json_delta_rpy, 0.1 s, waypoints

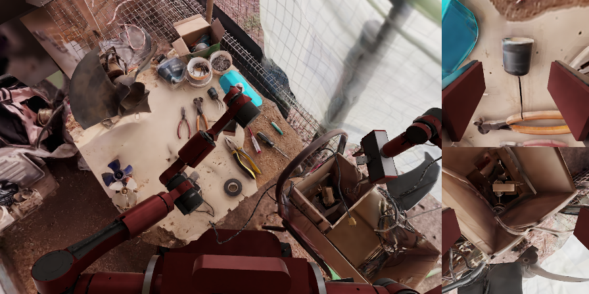R 422 -452 98, 0 11 -99, 100 6 1, 92. L 609 1 79, 27 -6 -96, -95 12 -27, 50. Camera 43 43 1106, 40 0 -92, 4 -100 2

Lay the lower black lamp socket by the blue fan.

{"right": {"position": {"x": 0.1, "y": 0.0, "z": 0.0}, "rotation": {"roll": 0.0, "pitch": 0.2, "yaw": -0.2}}, "left": {"position": {"x": 5.1, "y": -2.5, "z": -21.9}, "rotation": {"roll": -0.2, "pitch": -0.7, "yaw": 0.4}, "grip": 0.55}}
